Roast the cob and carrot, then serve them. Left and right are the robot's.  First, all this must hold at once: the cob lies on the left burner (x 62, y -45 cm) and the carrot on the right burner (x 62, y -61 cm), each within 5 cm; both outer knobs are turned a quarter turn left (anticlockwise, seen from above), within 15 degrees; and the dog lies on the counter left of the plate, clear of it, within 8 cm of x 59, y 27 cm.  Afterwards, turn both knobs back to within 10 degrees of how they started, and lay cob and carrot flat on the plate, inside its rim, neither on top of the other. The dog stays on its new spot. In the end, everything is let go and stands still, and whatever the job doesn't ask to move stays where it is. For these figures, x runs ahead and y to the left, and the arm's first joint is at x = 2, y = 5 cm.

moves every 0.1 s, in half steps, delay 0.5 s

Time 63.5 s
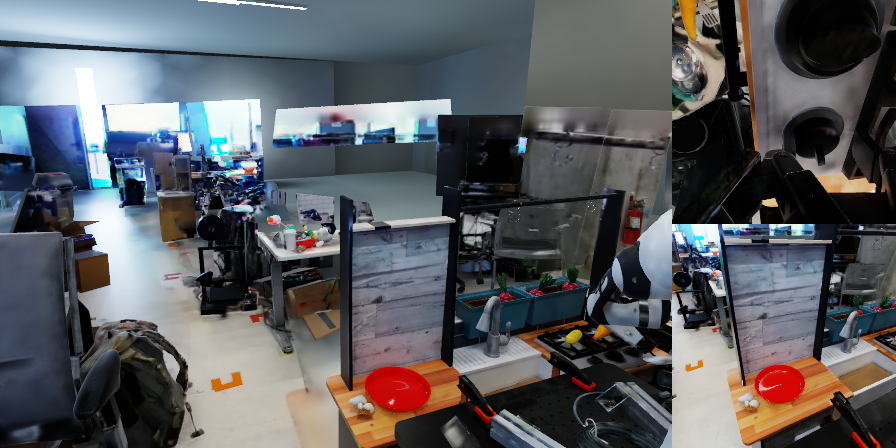C515 R740677532530591529465482592048e666567425

R502502496
R501504494
R501504494
R502504496
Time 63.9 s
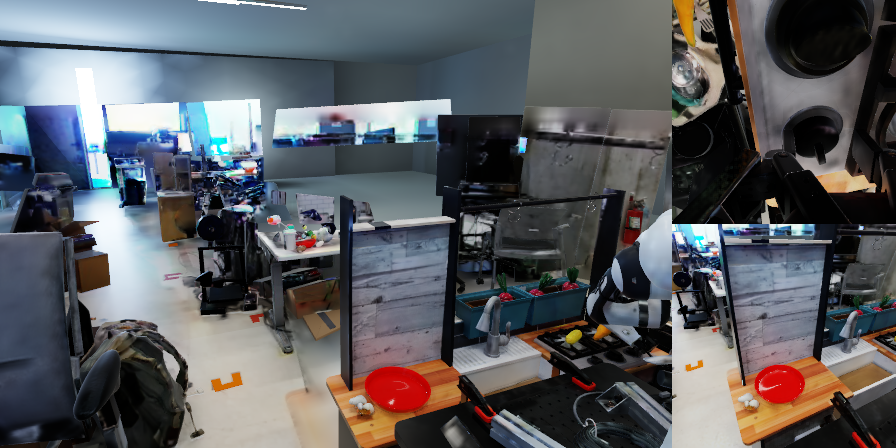C515 R740677532530591529470480593048e666567426

hold
hold
hold
hold
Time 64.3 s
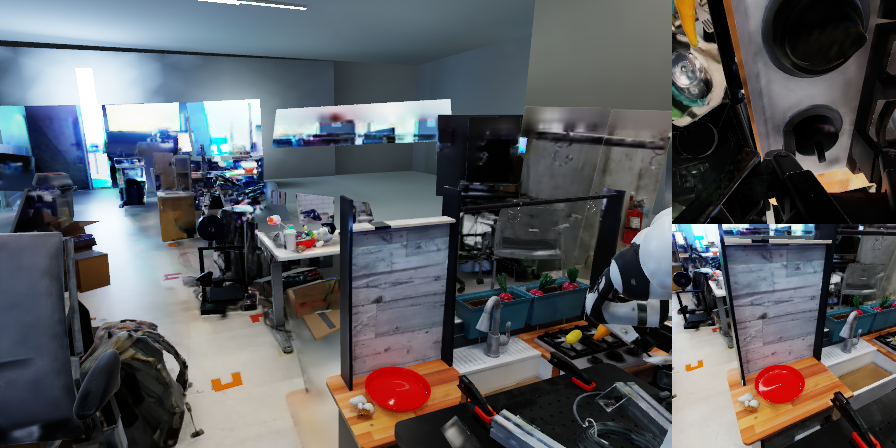C515 R740677532531591528472481594048e665567426

hold
hold
R500502502
R500502502502500500495
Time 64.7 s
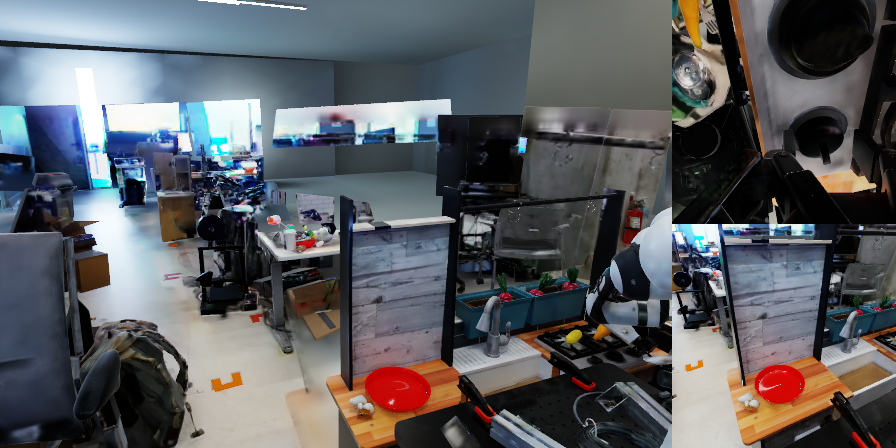C515 R740677531531591527472482594048e665567426

R500502502502500500495
R500502502502500500460
R502502502502500500460
R500500504502500500460
R497500506502498500464
R497500506504498500464
R497500506504498500464
R497500506
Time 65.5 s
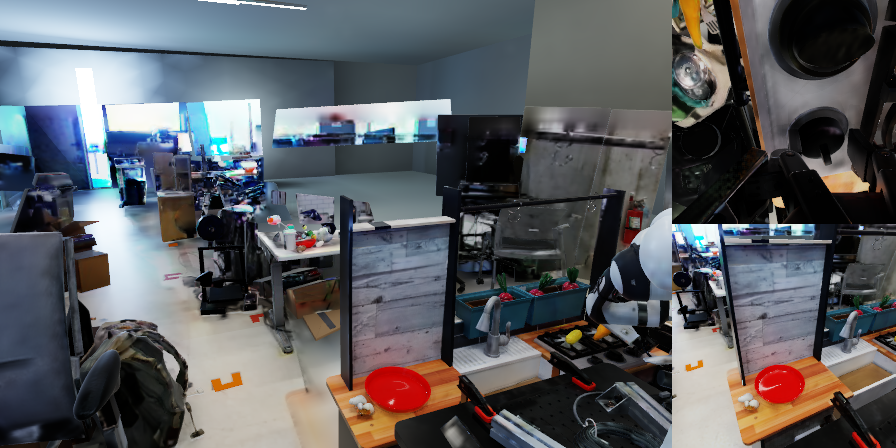C515 R740677531531591526472482594038e665567426

R497500506
R497500506
R497500506
R497504506500492498490
R494508505498484496490
R494508505493470493490
R494508505489458487490
R494508505487452485490
R494508505485448485490
R494508503484446483490
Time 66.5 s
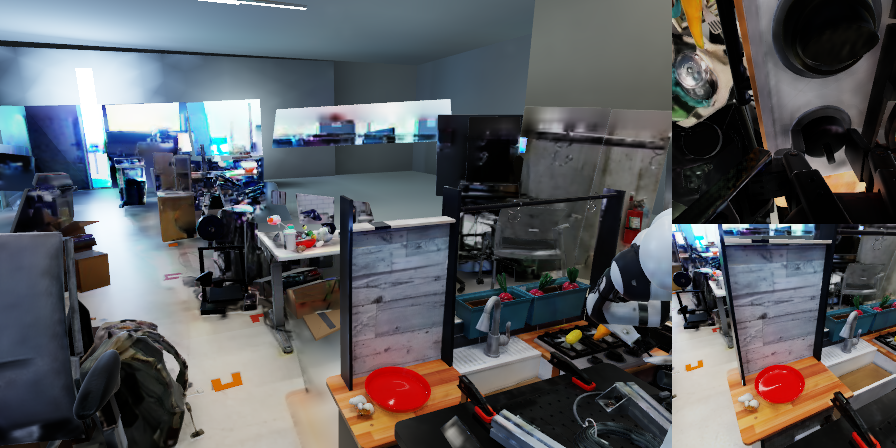C515 R741677531531591526472483594037e666568426

R494508503484446483490
R494506503484446483490
R494506503482444484490
R494506503482444484490
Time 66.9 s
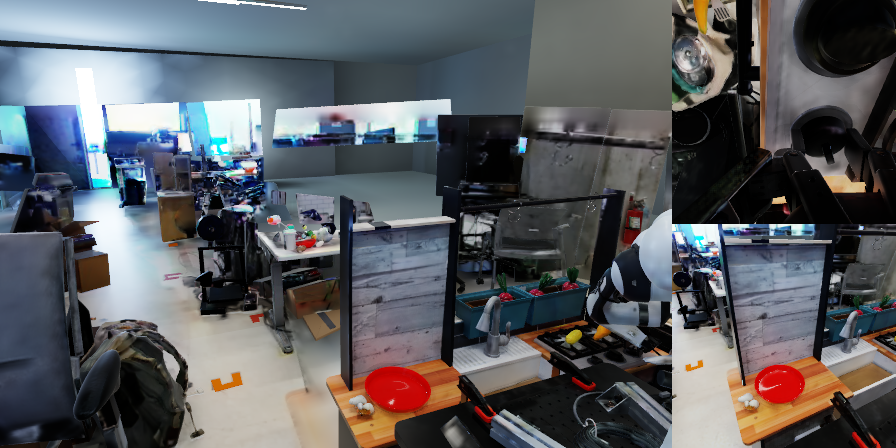C515 R741677531531591526456489589036e666568425

R494506501482444484490
R494506501485450485490
R496506500487456485490
R496504500491468489490
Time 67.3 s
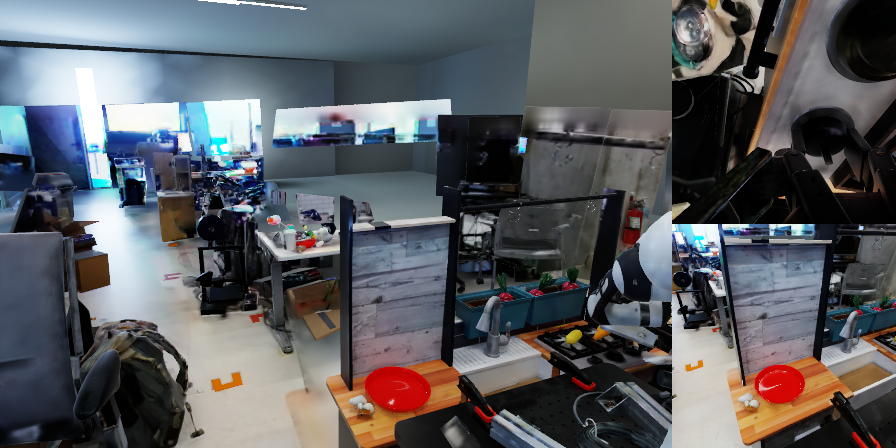C515 R741677531531591526436500577036e666568425

R496502500493478493490
R498500500495486494514
R498498500497488494512
R498498500497490494512
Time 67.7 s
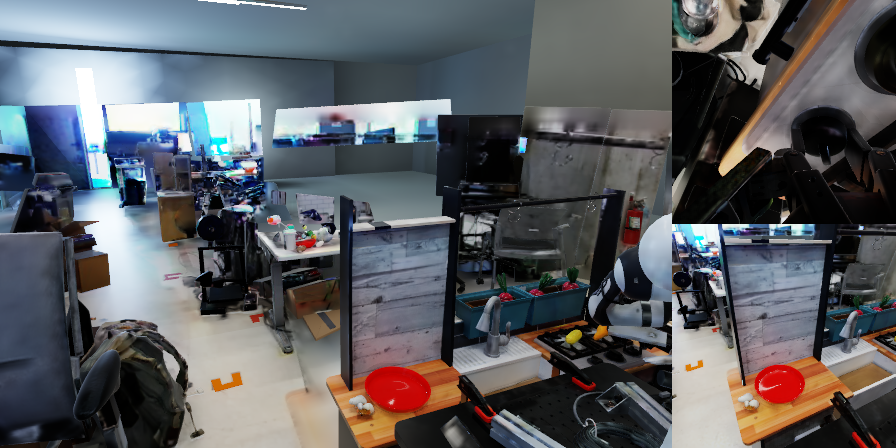C515 R740678531531591526421509561036e667568425

R498498500498490496506
R498498500498492496500
R498498500498492498500
R498498500498494498500
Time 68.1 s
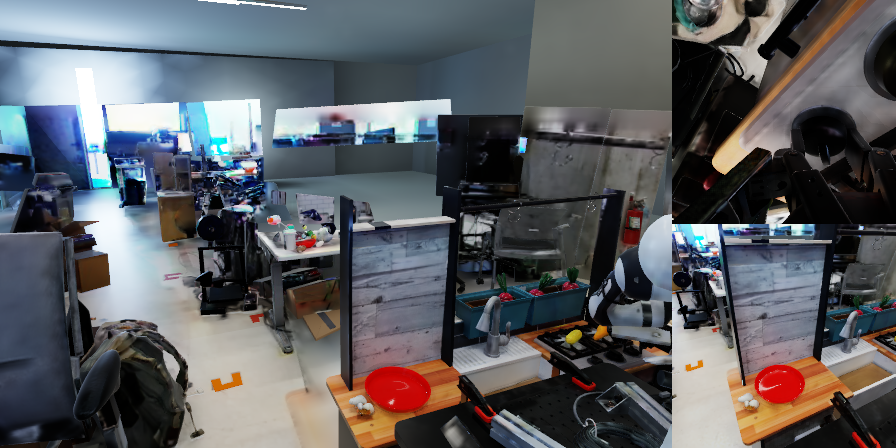C515 R740678531531591527417512554039e667568424

hold
hold
hold
hold
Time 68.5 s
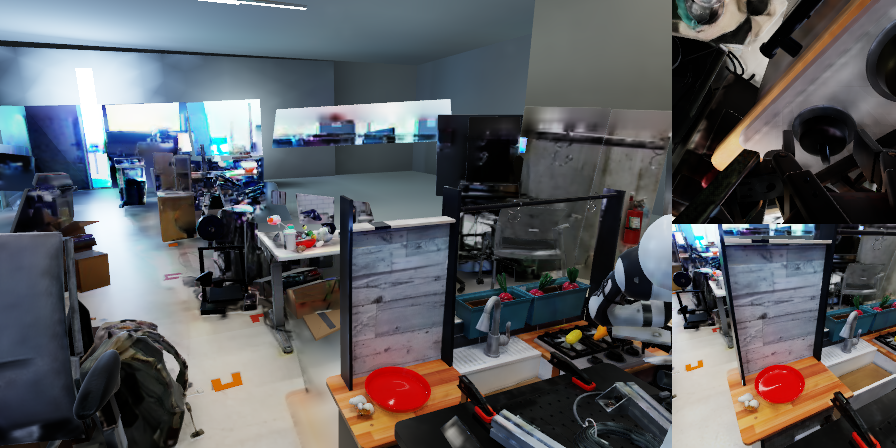C515 R741678531531591526416513553048e667568424

hold
hold
hold
R496472498
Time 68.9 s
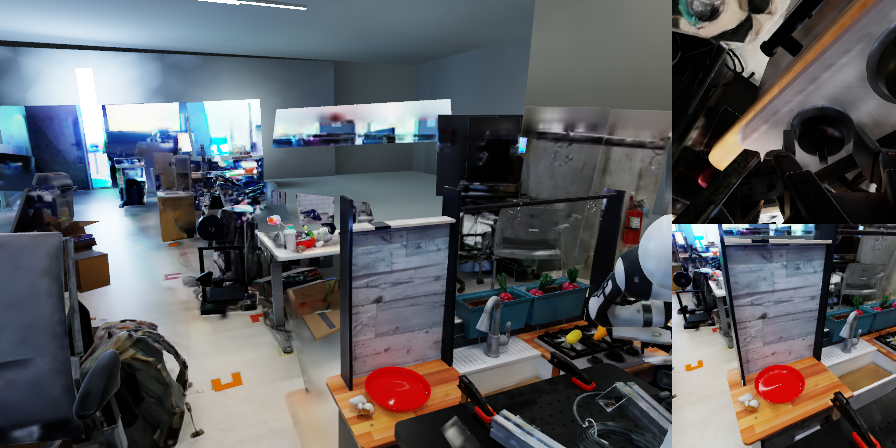C515 R740678532531591527415514551048e667568424

R494444499
R475432490494482501500
R454430480486464501500
R435450470476438502500
R426470459468418503500
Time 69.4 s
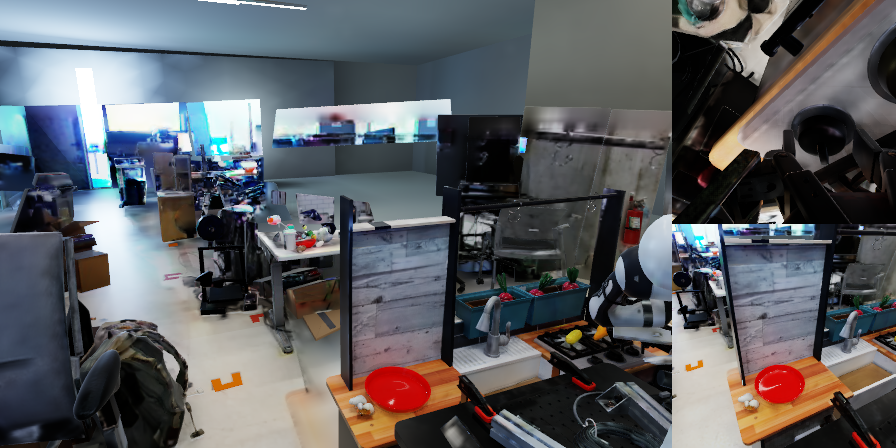C515 R740677532531591527415514551048e667567425

R423486451466406503500
R424498445466402503500
R426502441464400501505
R428504443464400501505
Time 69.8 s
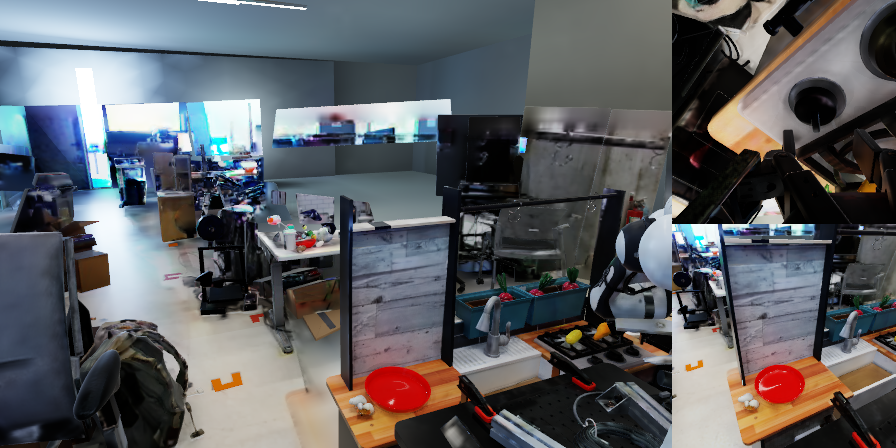C515 R738669533529591529410516540048e669555428

R432504442462402500505
R436504444464402499500
R447504447466408499500
R457504448468414499500
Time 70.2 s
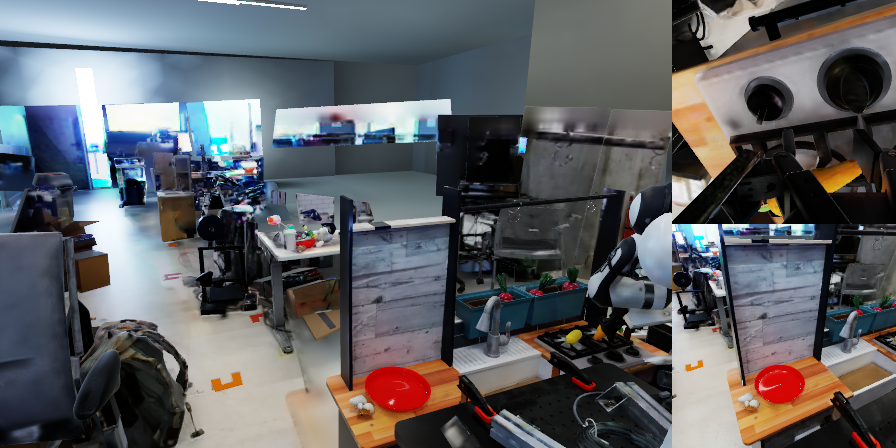C515 R725667530516595526402518491048e672542427

R478506454470426499500
R494508458472434499500
R503522464480458500500
R507534469486480499500
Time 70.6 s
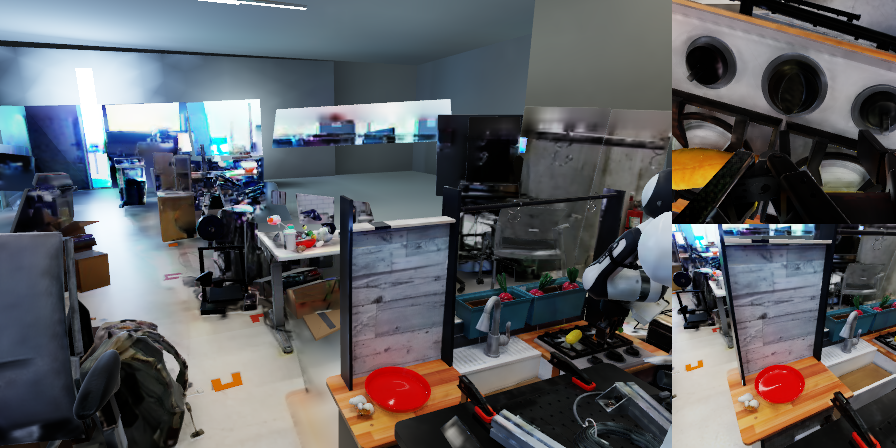C515 R711667525504599516421513440053e675536426

R518546476492496499500
R524556480494502499500
R527560485496506498500
R531560491498508496500
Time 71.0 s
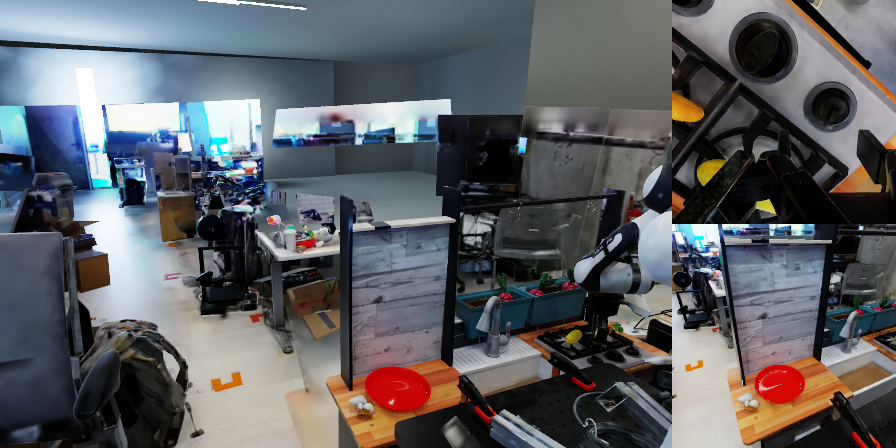C515 R701667521500600504454504412053e675534426

R536548499498508496500
R540538502500508496500
R541528504500508496500
R541524504499508494500
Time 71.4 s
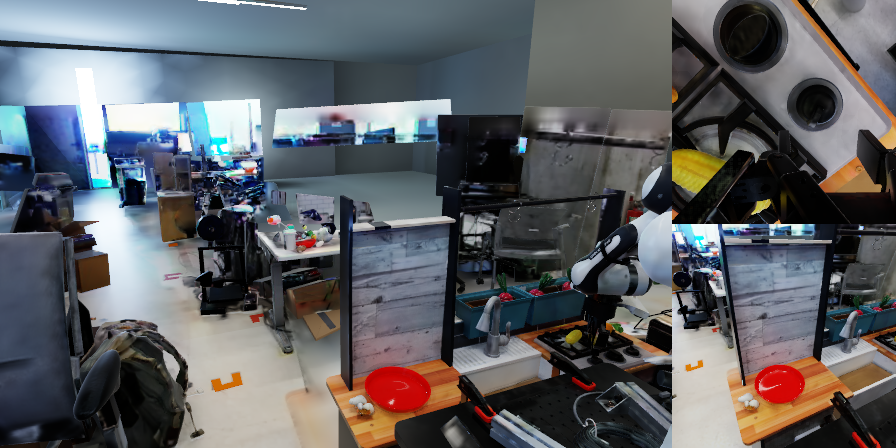C515 R699670518499600500461500408053e674535426

R538522502500508496500
R538524502500508496500
R538520502500508496500
R535510507500508496500
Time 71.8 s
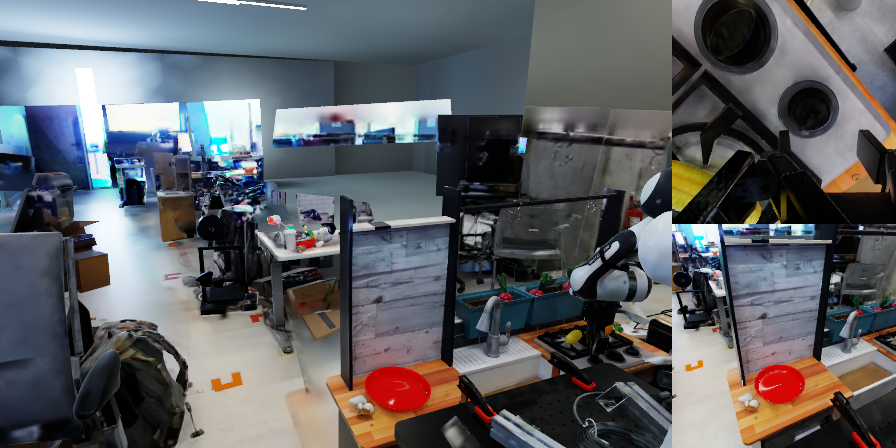C515 R698674517499600499462499408053e674538426

R529496513502506496500
R520486516502504496500
R509484513
R501488508
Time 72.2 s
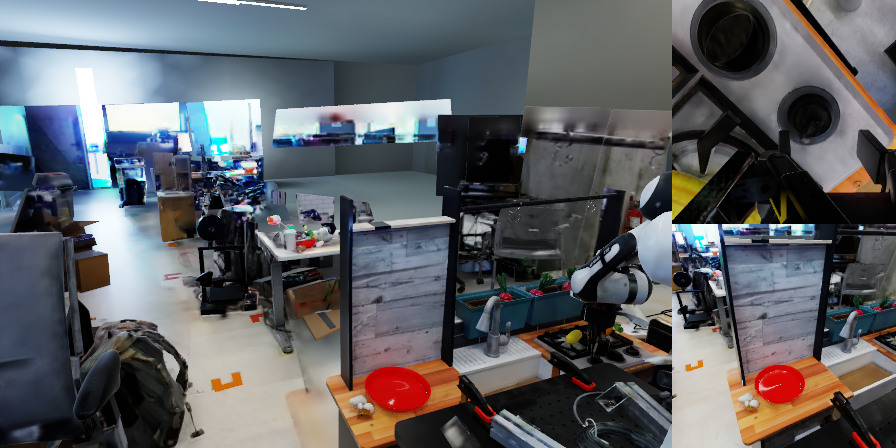C515 R699677516499600499461499408053e674540426

R496492500
R496496496
R497498494
R499498494
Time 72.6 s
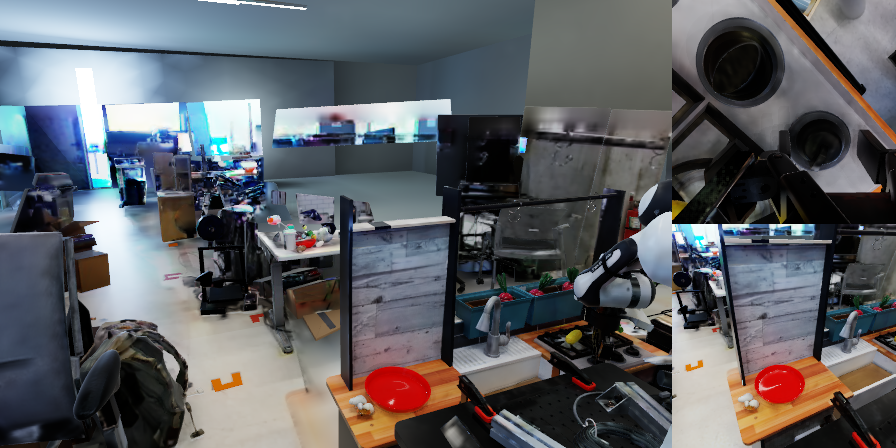C515 R703678517501600499459500409054e674543426

R497498494
R497496494
R496496496
R496496496
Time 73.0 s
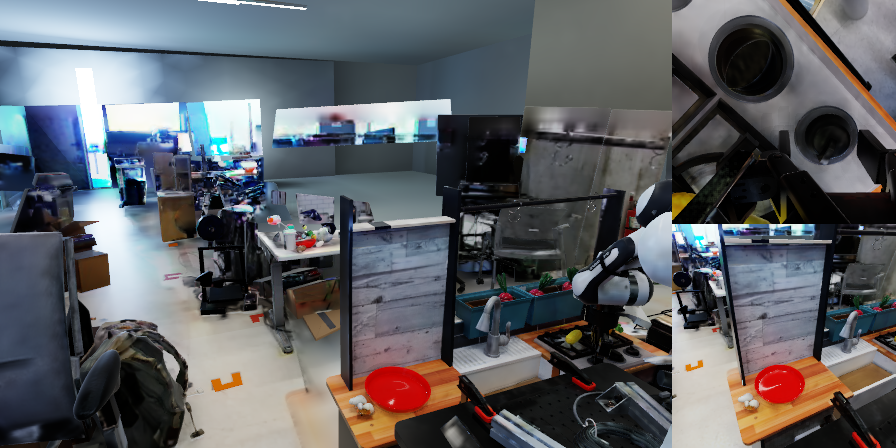C515 R703677518502600500459500409054e674543426

R496496496
R498496496
R498496496
R500496498
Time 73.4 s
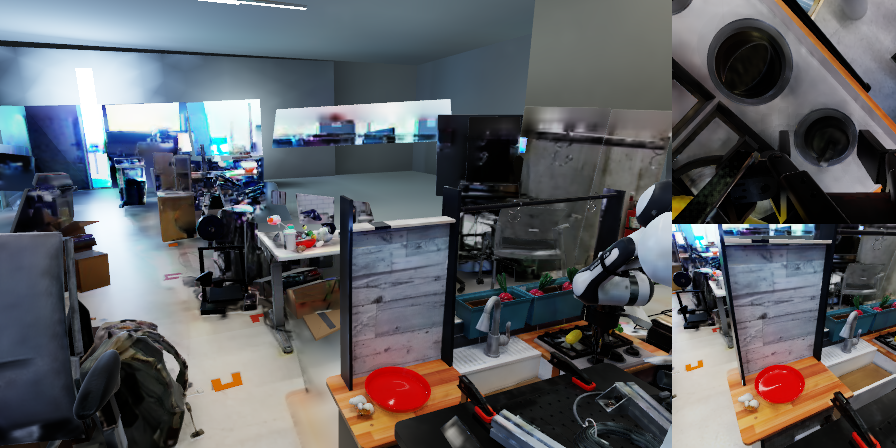C515 R703677518501600499458500409054e674543426

hold
hold
hold
hold
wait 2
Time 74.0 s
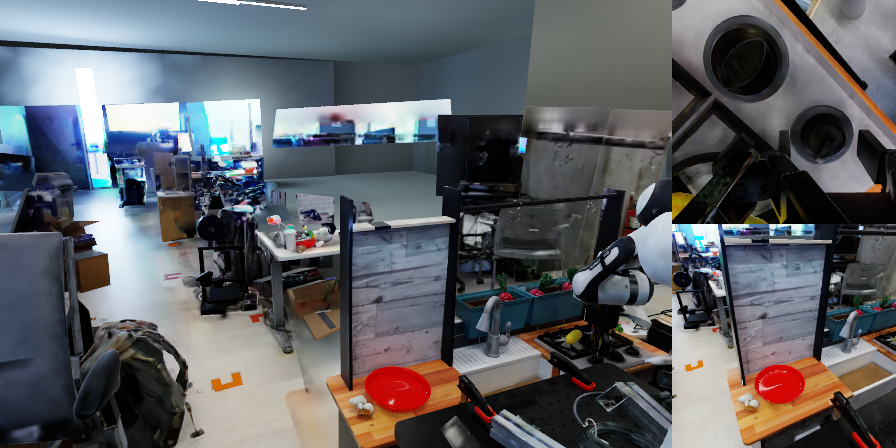C515 R703677517501600499459500409054e674542426

R500506502
R500510500
R500510500502500502489
R500510502502500502489
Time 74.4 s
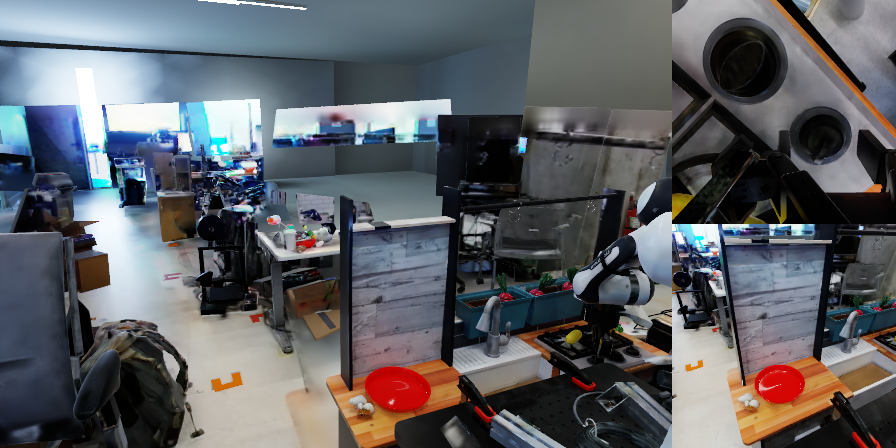C515 R703677517501600499458499409054e674542426

R500508504502500500460
R501508506502500500460
R499508506502500500460
R498508504502500500468
R498508504502500500468
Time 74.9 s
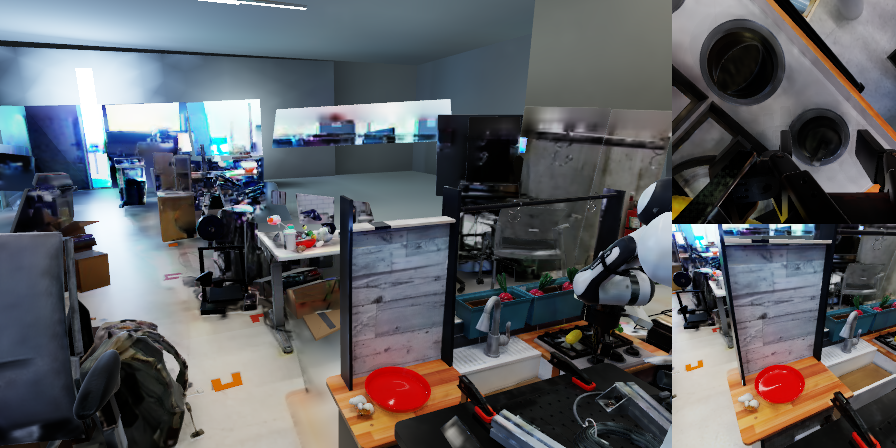C515 R703677516501600499458499409047e674542426

R498508504502500500467
R498508504
R498508504
R498508504
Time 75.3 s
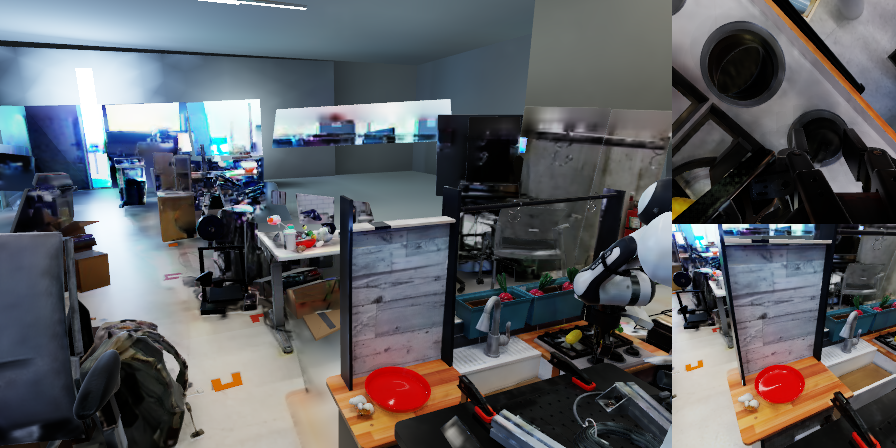C515 R703677516501600499458499409033e674542426

R498508504
R498508504502518500490
R498508504502538500490
R498508504502570500490
R498508504500594500490
R498508504500610498490
R500508504500616496490
R500508504498618496490
R500508504498620496490
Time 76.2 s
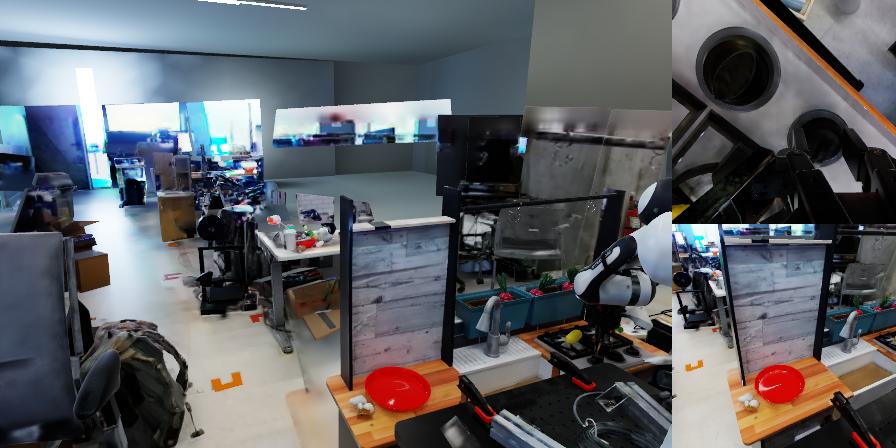C515 R703677516500600499449499414033e674542426

R502508504498620496490
R502508504498620496490
R502510504498604496490
R504510504498588496490
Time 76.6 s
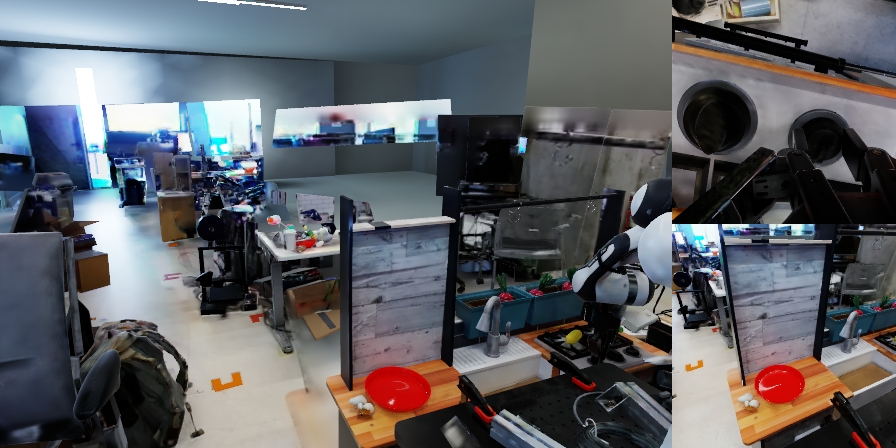C515 R703677516498600499412498453033e672541428

R504508504498556496490
R504508502499532494490e481510510
R504508502499514494490
R504508502499506494490
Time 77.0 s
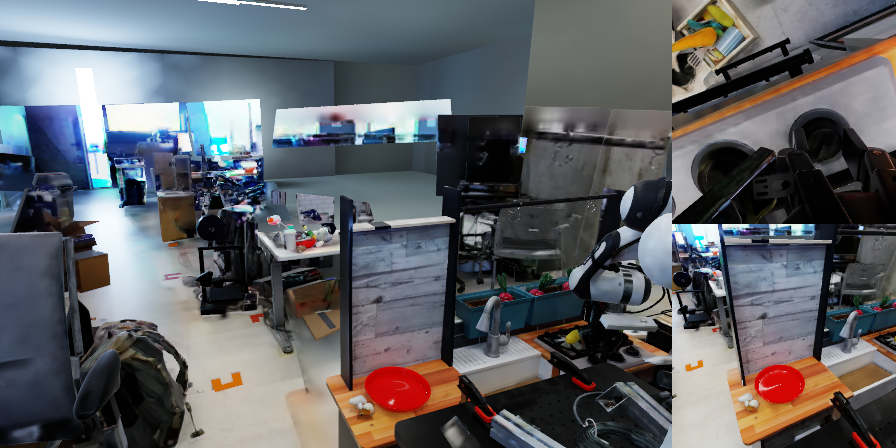C515 R702677517497600499401497511033e668541430

R504510502500502496519
R504510502500502496519
R504510502500502496519
R500510504500500496512
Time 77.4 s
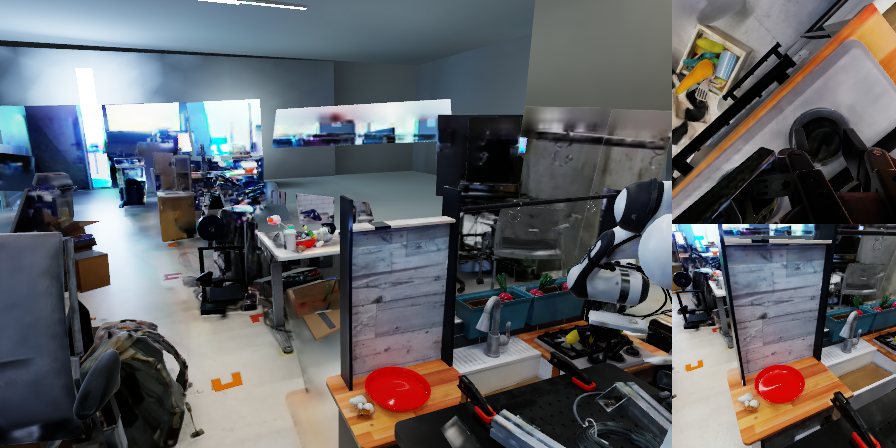C515 R702677517497600499408497540032e666541431

R493508507
R491506507
R495504507
R500502504
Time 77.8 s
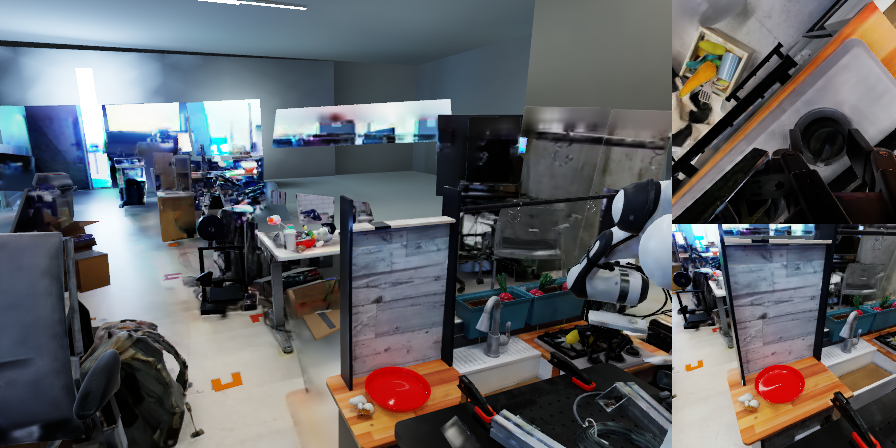C515 R703677517498600499409499541044e665541431

R504500504
R506500503
R506500503
R504500502
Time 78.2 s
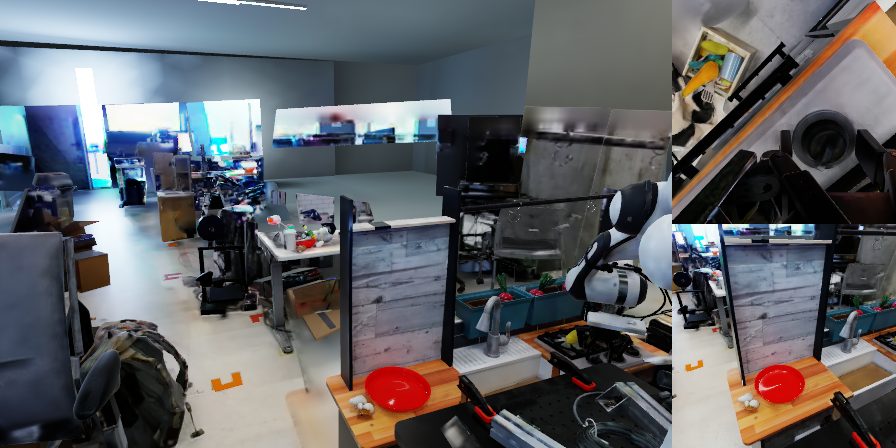C515 R702678517499600499409500542051e665541432

hold
hold
hold
hold
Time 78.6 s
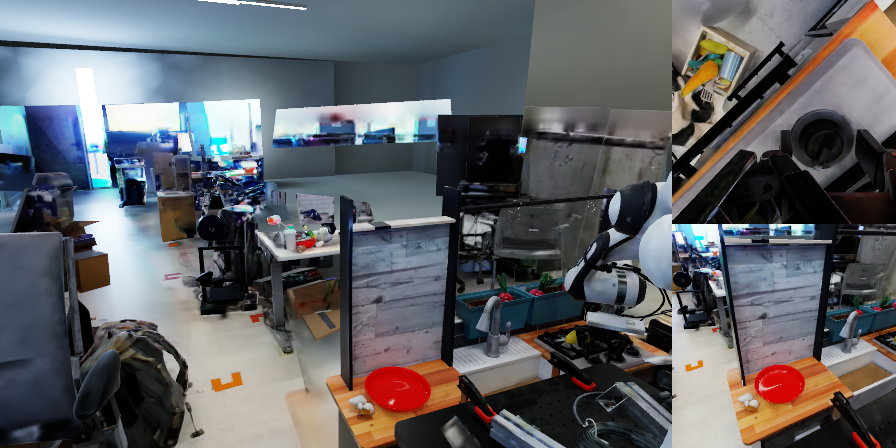C515 R702678517499600499409500541051e664541432

hold
hold
hold
R498474500
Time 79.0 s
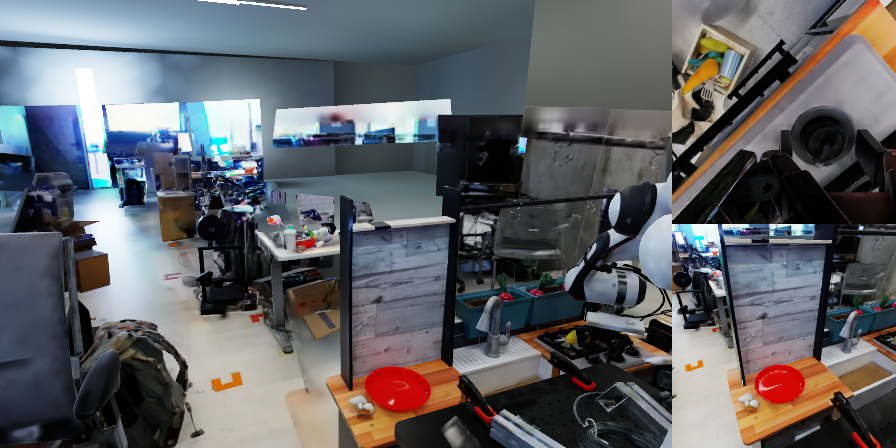C515 R703678517500600499409500542051e664542432

R500450500
R525430510506500495500
R548416516509498489500
R584432522518498478500
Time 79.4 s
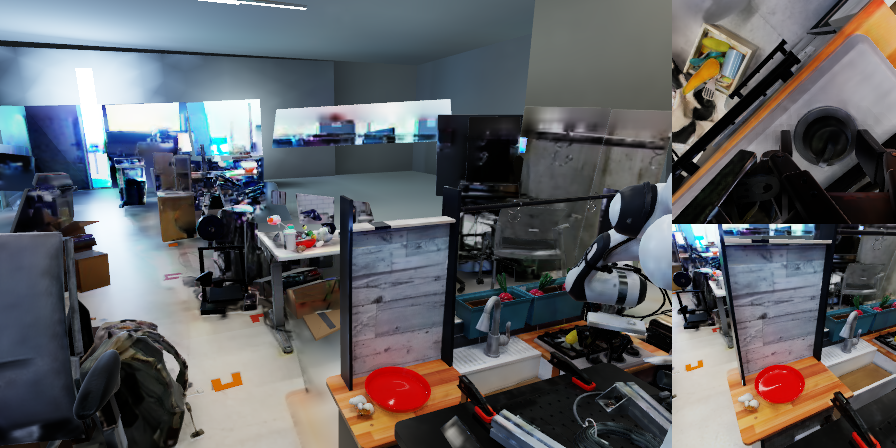C515 R703678517500600499409500541051e665542432

R613456527523496470500
R623480526527496465500
R621494527527494465500
R609502532525496469500
R600504537523496472500
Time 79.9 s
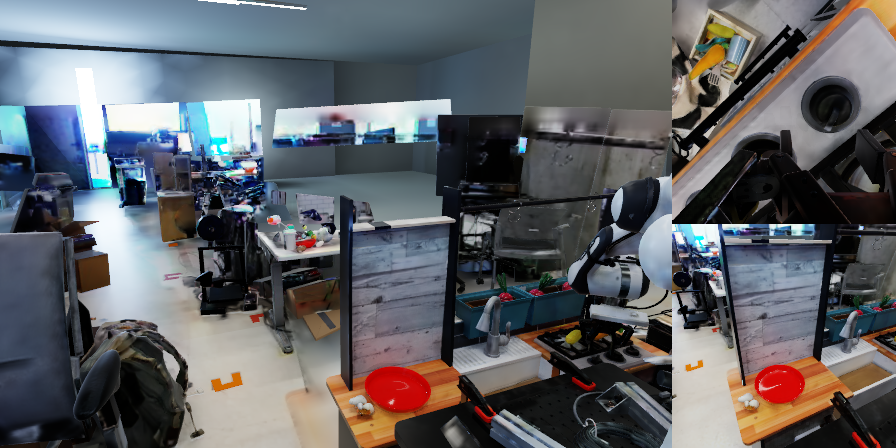C515 R708671521503600503409502541051e665539431

R580504537520496476500
R564504534516496480500
R541512528513498487500
R526522524509498491500
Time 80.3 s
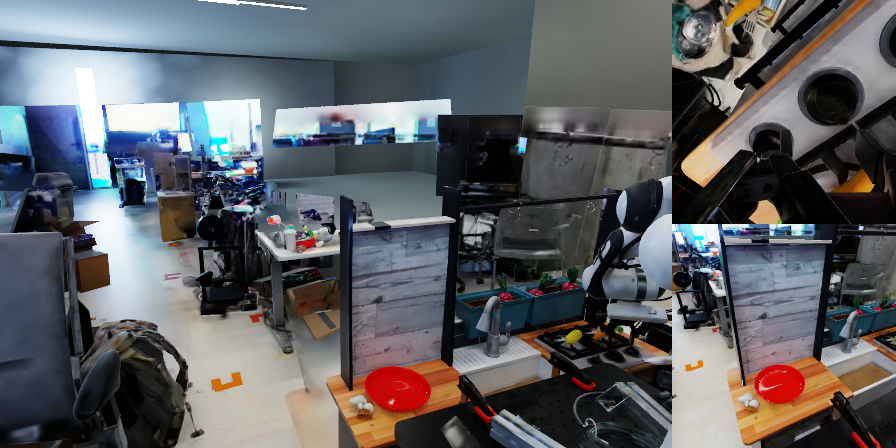C515 R726666525519597516409511540051e667540430

R516524519507498493500
R511524515506498495500
R509520511504498496500
R509516509
